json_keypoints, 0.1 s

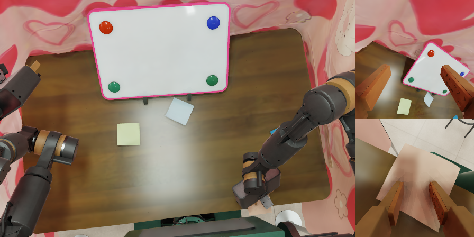R 105 -228 18, -43 -20 -88, -44 90 1, 26. L 480 346 372, 73 -19 -65, 21 -84 49, 53. Camera 199 24 1132, 17 -2 -98, -11 -99 0
{"right": {"points": [157.0, -203.2, 123.3, 115.0, -248.3, 17.8, 94.8, -206.9, 18.2]}, "left": {"points": [392.3, 369.2, 449.9, 488.0, 315.2, 389.6, 472.6, 376.7, 353.9]}}

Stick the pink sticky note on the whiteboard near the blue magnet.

{"right": {"points": [150.8, -199.7, 121.5, 108.7, -244.8, 16.1, 88.6, -203.4, 16.4]}, "left": {"points": [392.3, 369.1, 449.9, 488.0, 315.5, 389.4, 472.7, 376.3, 354.1]}}
